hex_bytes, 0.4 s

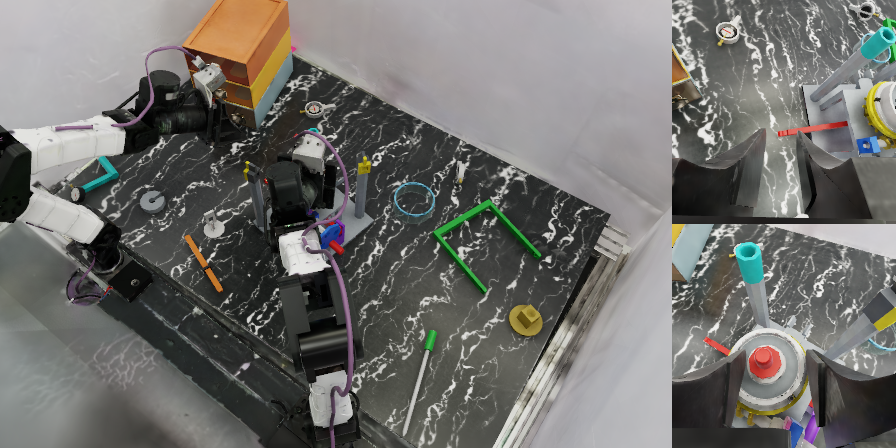R -36 937 692, 25 31 92, 97 -1 -26, 60. L -204 932 812, 81 39 44, 56 -28 -78, 30. Camera 1105, 1 85 53, 100 -1 0

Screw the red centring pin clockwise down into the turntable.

7EC7E57EDE0B7F4668541800800800800800800AAD
